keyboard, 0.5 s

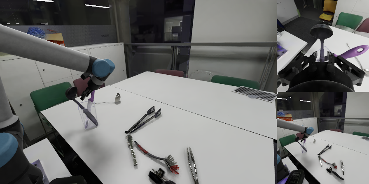R -369 355 761, -69 71 16, 22 -1 98, 40. Camera 587, -3 41 91, 100 6 0

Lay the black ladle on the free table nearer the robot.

> a1 w1
